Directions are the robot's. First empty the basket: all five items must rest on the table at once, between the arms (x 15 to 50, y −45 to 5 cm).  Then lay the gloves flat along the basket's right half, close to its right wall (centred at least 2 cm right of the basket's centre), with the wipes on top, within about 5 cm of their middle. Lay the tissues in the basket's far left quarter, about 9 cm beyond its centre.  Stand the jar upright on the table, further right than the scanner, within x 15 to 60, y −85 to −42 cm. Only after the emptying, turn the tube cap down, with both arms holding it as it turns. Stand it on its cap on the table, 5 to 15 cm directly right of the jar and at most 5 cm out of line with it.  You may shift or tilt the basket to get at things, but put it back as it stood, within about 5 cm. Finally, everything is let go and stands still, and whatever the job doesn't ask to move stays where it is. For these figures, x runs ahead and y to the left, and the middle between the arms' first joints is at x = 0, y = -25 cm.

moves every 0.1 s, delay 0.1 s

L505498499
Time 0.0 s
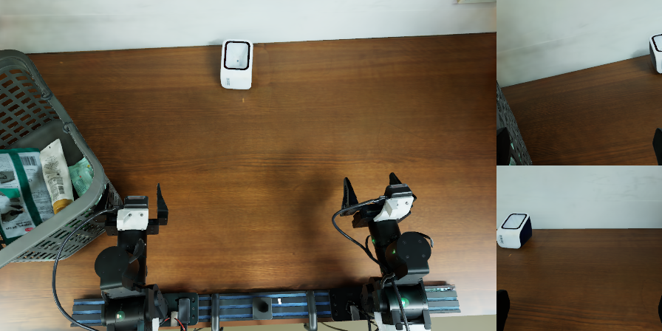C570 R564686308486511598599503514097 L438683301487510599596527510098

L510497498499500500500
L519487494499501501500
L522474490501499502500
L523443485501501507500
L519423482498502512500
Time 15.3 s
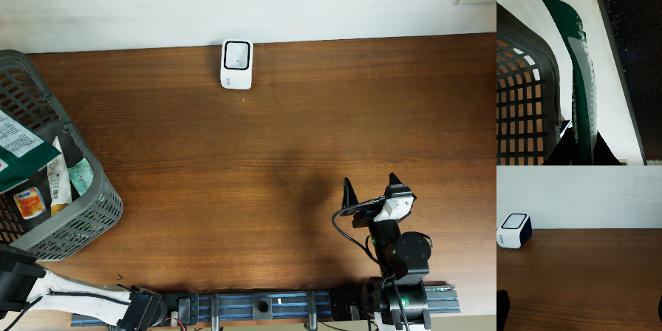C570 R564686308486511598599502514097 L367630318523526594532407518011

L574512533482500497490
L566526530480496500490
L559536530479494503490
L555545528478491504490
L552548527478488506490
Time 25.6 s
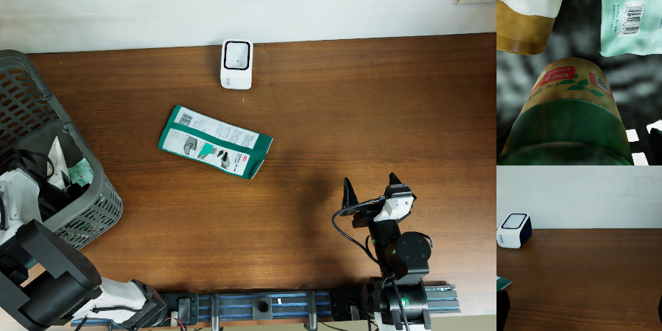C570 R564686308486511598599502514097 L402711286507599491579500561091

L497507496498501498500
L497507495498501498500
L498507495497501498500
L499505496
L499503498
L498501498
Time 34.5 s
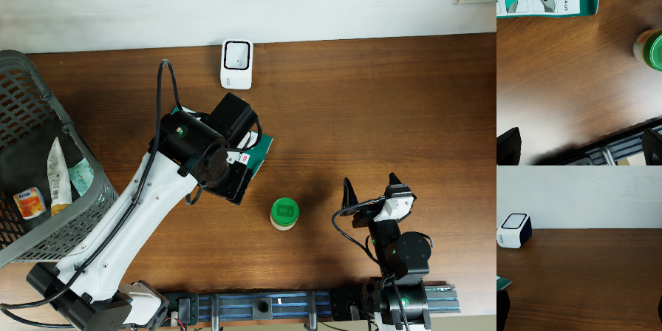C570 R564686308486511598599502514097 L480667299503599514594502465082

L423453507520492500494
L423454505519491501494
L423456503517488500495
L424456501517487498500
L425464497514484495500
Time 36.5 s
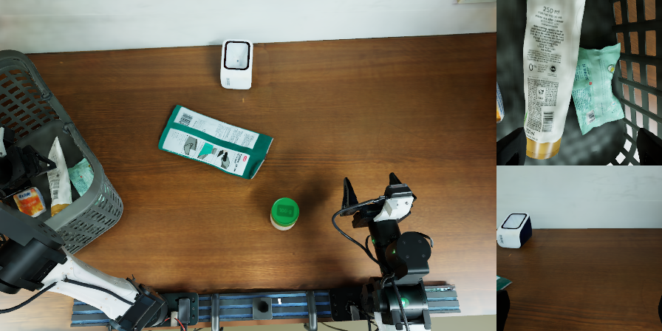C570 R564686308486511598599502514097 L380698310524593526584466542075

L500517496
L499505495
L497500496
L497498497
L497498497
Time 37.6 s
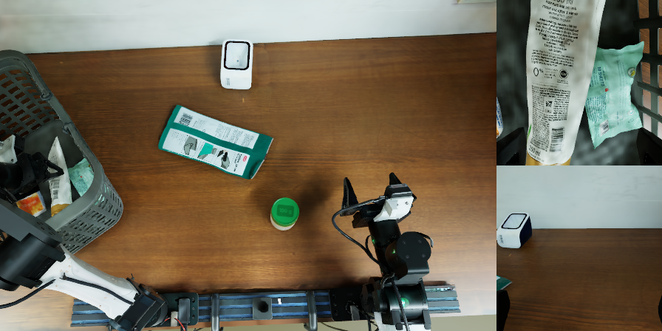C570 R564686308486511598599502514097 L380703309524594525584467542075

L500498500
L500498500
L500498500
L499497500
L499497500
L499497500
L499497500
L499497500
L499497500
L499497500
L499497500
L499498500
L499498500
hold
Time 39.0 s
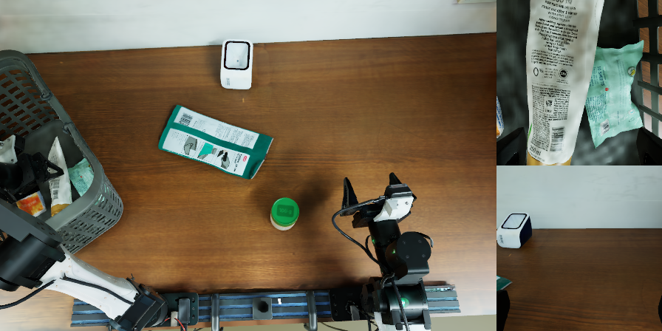C570 R564686308486511598599502514097 L380703309524594525585468542075

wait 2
L500500493500503500500
L500501485500507500500
L502512477500511500500
L505523472500515499500
L509536480499512498500
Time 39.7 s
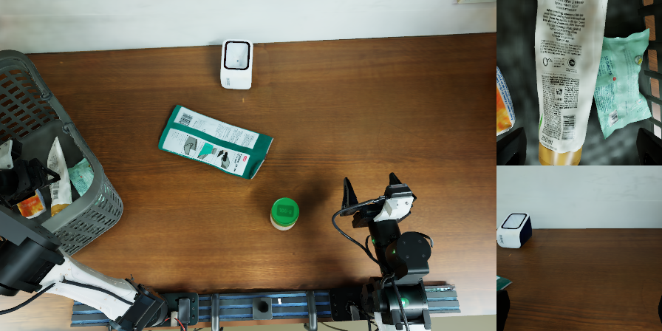C570 R564686308486511598599502514097 L380704303525594524588467535075

L508543493499509500500
L510541499498505499500
L512539500497503497500
L511530499497502496500
L512524499496502495500
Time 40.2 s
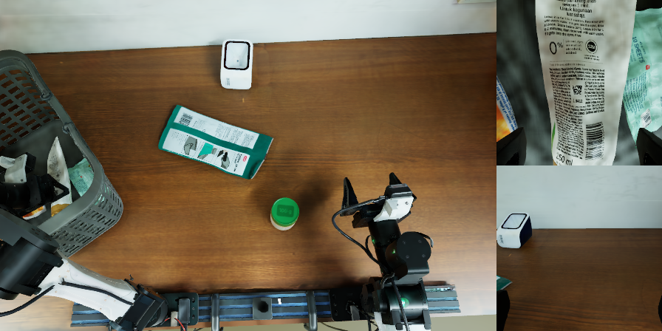C570 R564686308486511598599502514097 L379715302523594525591470530075

L511520499496502495500
L511519500497502495500
L511520500497502495500
L511519500496502495500
L509515500497501496500
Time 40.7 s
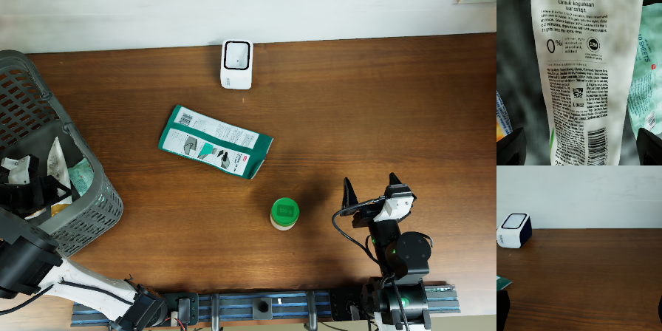C570 R564686308486511598599502514097 L381718301526594523590468529075

L505508500
L501503500
hold
hold
hold
L500501500500500500460
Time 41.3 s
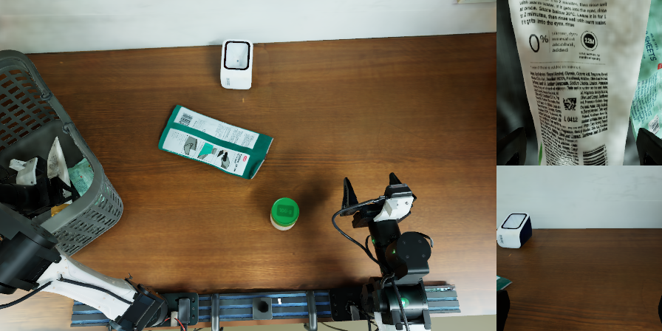C570 R564686308486511598599502514097 L382720301527594522590467529075

L500500499500500500460
L500500500500500500460
L500500500500500500460
L501500499500500500460
L500500499500500500460
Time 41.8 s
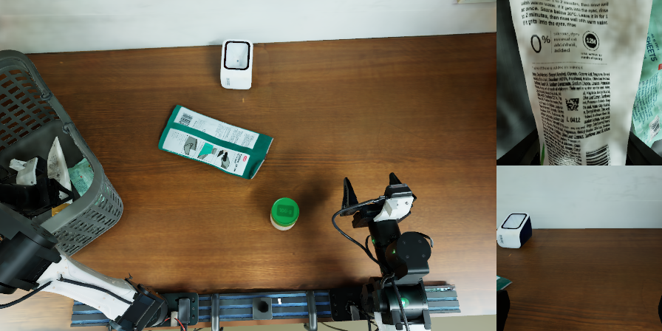C570 R564686308486511598599502514097 L382720301527594522590467529051

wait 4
L499490498
L498479497
L495463497500499501490
L492448500501498504490
L489429504504494510490
L491412505506490514490
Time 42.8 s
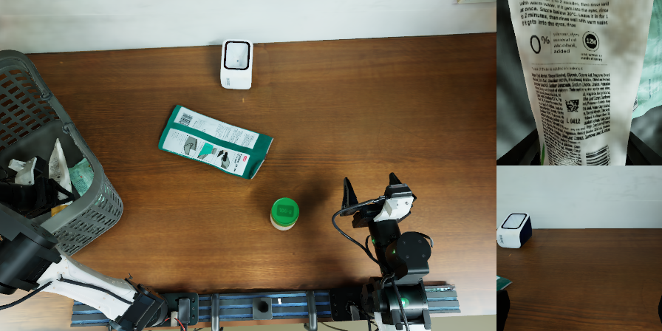C570 R564686308486511598599502514097 L385711299532593517588464531051

L498401505508485516490
L503400505510483517490
L512404505511482515490
L518407505512482514490
L524409506513486514490
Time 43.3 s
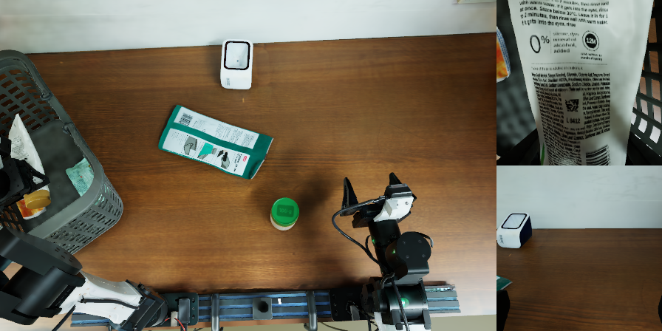C570 R564686308486511598599502514097 L388677300512595529587476544051

L528409506514489515490
L535413508515495517490
L541417509515499518490
L551428512513503517490
L557437514513505515490
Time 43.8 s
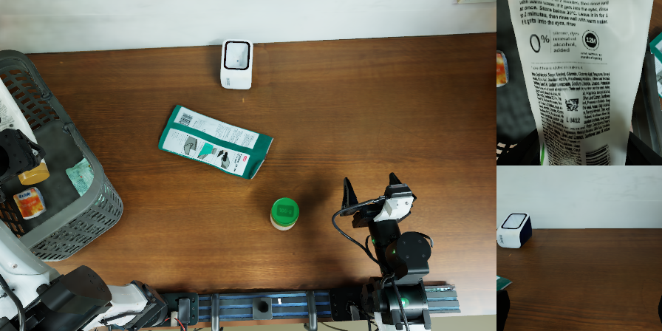C570 R564686308486511598599502514097 L405647305494590544591486540051

L564456514509505511490
L567470514506504507490
L567489512501503505490
L563501511498502504490
L559514510494501504490
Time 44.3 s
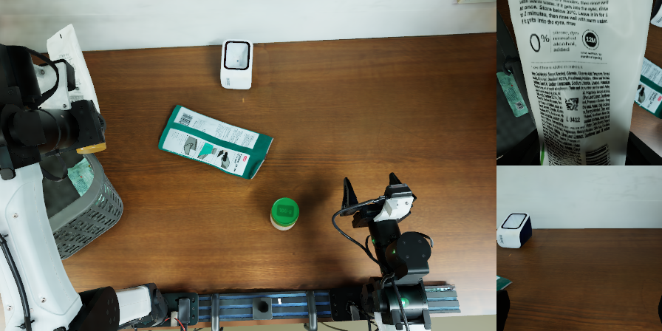C570 R564686308486511598599502514097 L438640315497588548598493519051

L556526511490500504490
L555536512488499504490
L555539512488498505490
L555538511489498506490
L555537511491498506490
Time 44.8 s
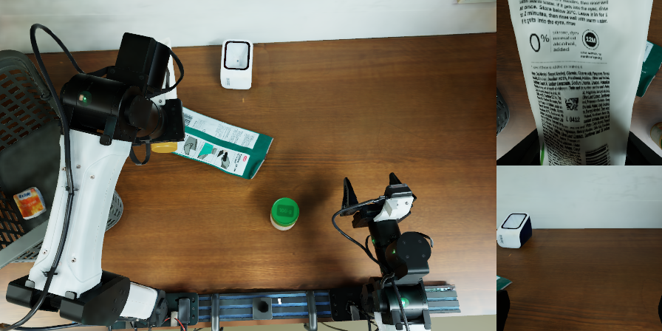C570 R564686308486511598599502514097 L466656320496595530600501509051

L555537511492498506490
L556535512494498505490
L557532513497498504490
L558531514499498504490
L559531514500497503490
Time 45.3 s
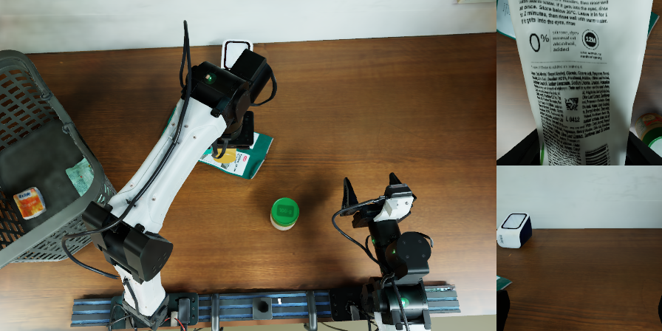C570 R564686308486511598599502514097 L492678323488598513599511502051

L560533514501497502490
L559536512502497501490
L558538511503498501490
L556540510504498500490
L555543510505498500490
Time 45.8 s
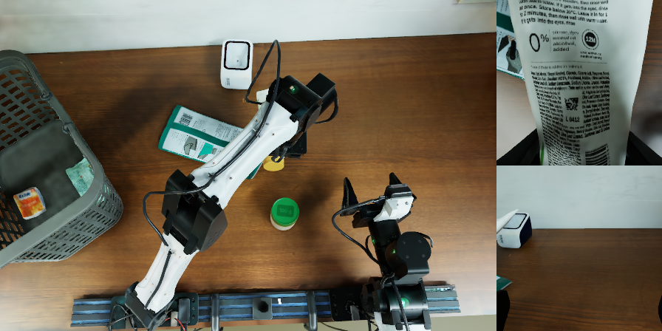C570 R564686308486511598599502514097 L518699326485598509599516499051

L545545508505499501490
L536546506506499502490
L519539508506499502490
L508532511506498500490
L497525510505498501490
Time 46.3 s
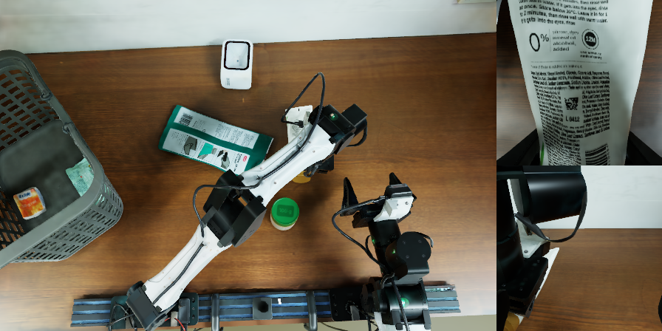C570 R564686308486511598599502514097 L533721327484598512599516497051

L492523507503498502490
L494508507504498501490
L495500506504498501490
L496499506503498501490
L495499506503498502490
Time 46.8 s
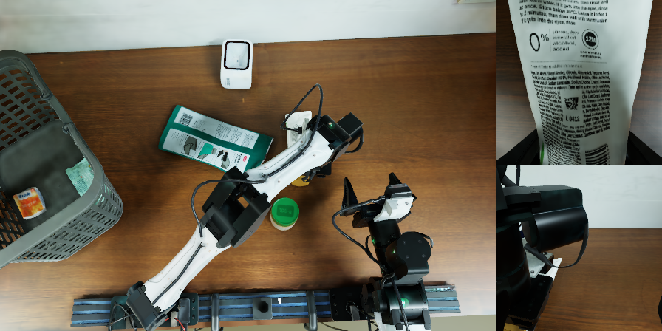C570 R564686308486511598599502514097 L532727326484598512599517497051

L496499506503498502523
L496499506503498501523
L496499507503498501519
L496499504
L498497504
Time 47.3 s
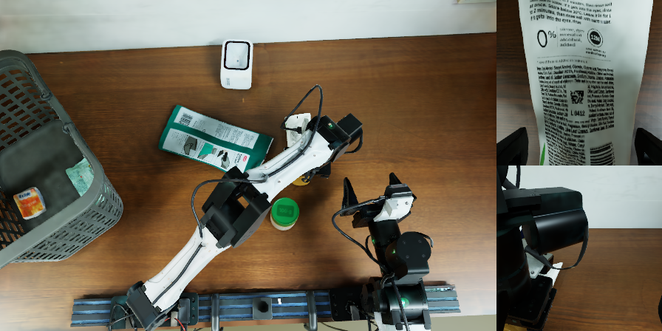C570 R564686308486511598599502514097 L531728327483597514598518498073

L498497503
L499497503
L500497502
L500497502
L500497501
L501497501
L501498501
L501498501
L501498500
L501498500
L501498500
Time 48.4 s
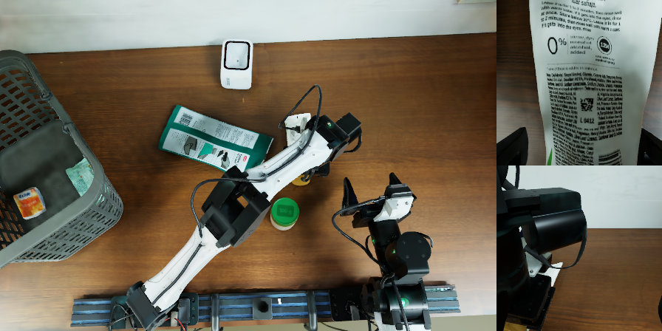C570 R564686308486511598599502514097 L531728328482597514598518499073

L501498500
L501498500
L501498500
L501498500
L501498500
L501498500
L501498500
L501498500
L501498500
L501498500
hold
L501498500
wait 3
L501491500
L502484499
L504474499
L506469499
L502460499501499498500
L499454500501498497500
L482449500500497496500
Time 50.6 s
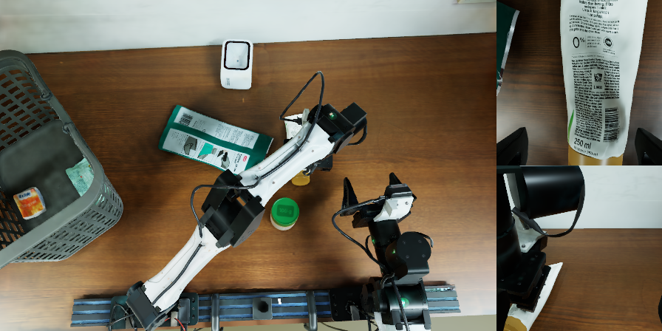C570 R564686308486511598599502514097 L530712327482597514598519499073

L467447500500497496500
L447448497499496498500
L438448495499497500500
L436454491499498501500
L436460488499499501500
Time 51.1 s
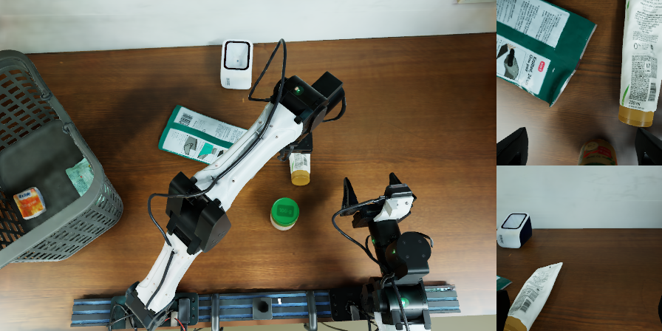C570 R564686308486511598599502514097 L511687327486598517599513508073

L435465486500500502500
L434466487501500501500
L433466486503500501500
L432467486504499501500
L432468486505499501500
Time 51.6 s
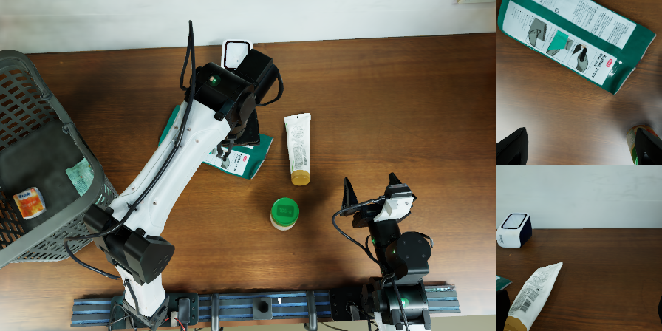C570 R564686308486511598599502514097 L482668322488597523598509515073

L433469486505498501500
L433472485506497501500
L434474484506497500500
L434477483505495499500
L435479483505495498500
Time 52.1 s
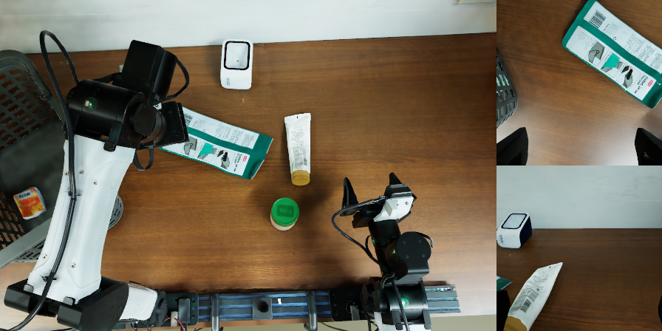C570 R564686308486511598599502514097 L451650316486592537596502529073

L435488481503492495500
L436494480502490493500
L437504480500488489500
L438512481499487486500
L439523484498487483500
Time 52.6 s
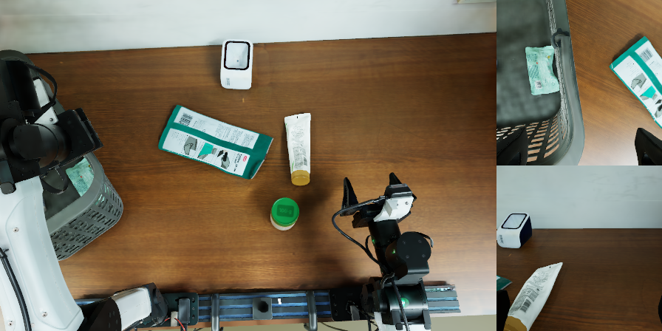C570 R564686308486511598599502514097 L418643304481589541583492555073

L441531486498488481500
L451553498493494480500
L460569509490500481500
L476582519486507483500
L486587522485510485500
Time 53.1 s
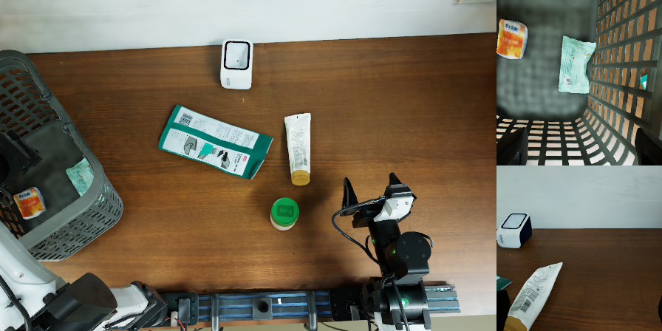C570 R564686308486511598599502514097 L396659300491594532570483569073

L495589523485511488500
L500590522485511490500
L506587518487510493500
L508584513488509495500
L509568505490506496500
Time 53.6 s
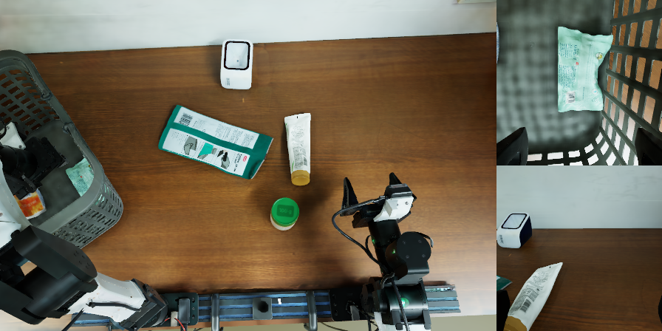C570 R564686308486511598599502514097 L393691310502598521575485564073

L508555500492505496500
L507537498494503497500
L507526498495503497500
L507520498495503497500
L507519498495503496500
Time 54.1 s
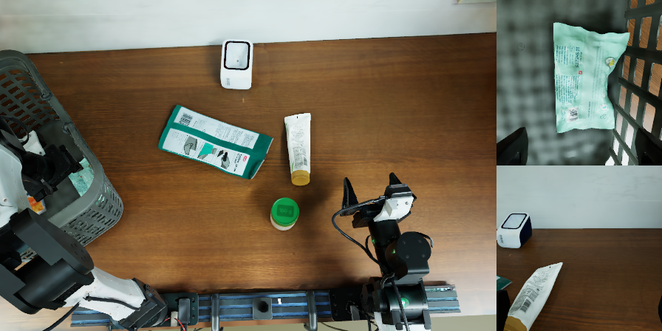C570 R564686308486511598599502514097 L393700310503598518576486564073

L507519498495503496500
L507519498495503497500
L507516498496503497500
L504509499498502498500
L501503500
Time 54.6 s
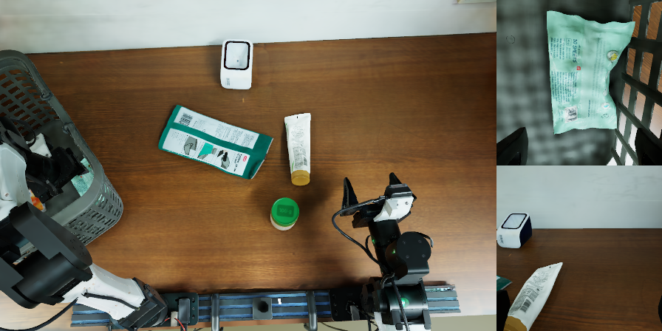C570 R564686308486511598599502514097 L395704309507599514577486562073

hold
hold
hold
L500508502
L499514504
L500524505499500500505
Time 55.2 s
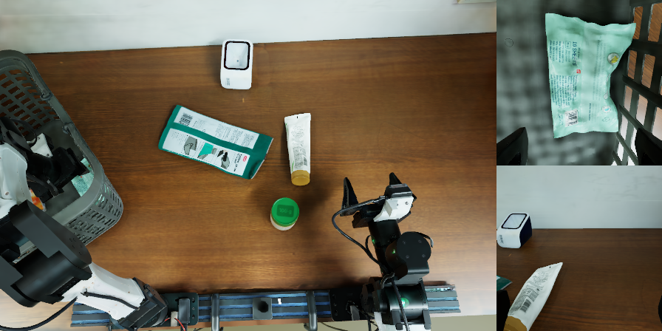C570 R564686308486511598599502514097 L394706310506599515577486562073

L501529505499501500505
L502531503
L502530501
L502525500
L503520500
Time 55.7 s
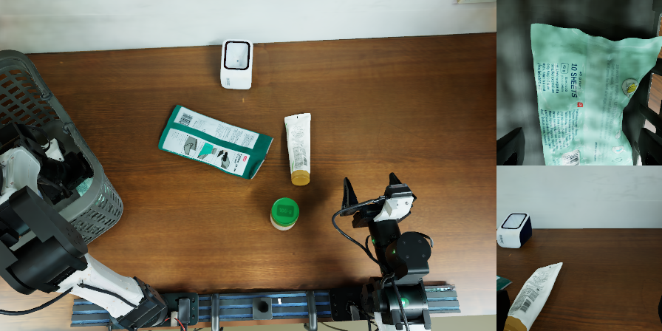C570 R564686308486511598599502514097 L394719312506599515578486561077

L502511500
L501505499
hold
hold
hold
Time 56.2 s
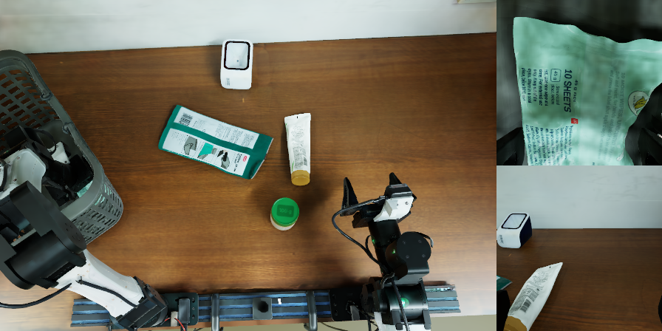C570 R564686308486511598599502514097 L395722312507599514578486560077

L500500500499499500460
L500500500499499500460
L500500500500499500460
L500499500500499500460
L500499500500499499460
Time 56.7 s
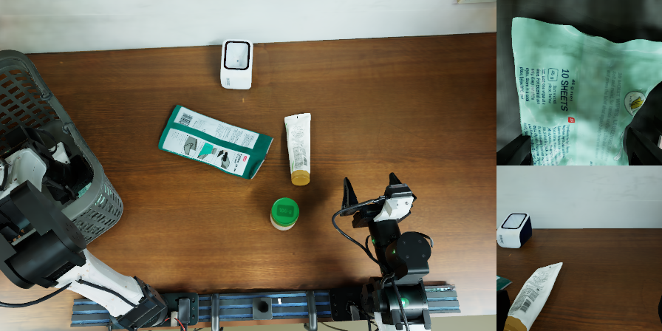C570 R564686308486511598599502514097 L395722312506599513578487561060

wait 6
L498499501
L498499501
L498499501
L498499501
L499499501
hold
hold
hold
hold
hold
L499488500
L499478499
L497463500
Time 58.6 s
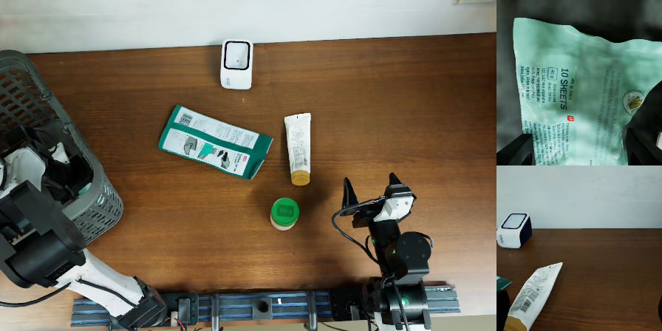C570 R564686308486511598599502514097 L396720311509599510578487561060

L496451501504500503490
L494431498508500506490
L492417495512499508490
L492409492515499510490
L494408490516500510490
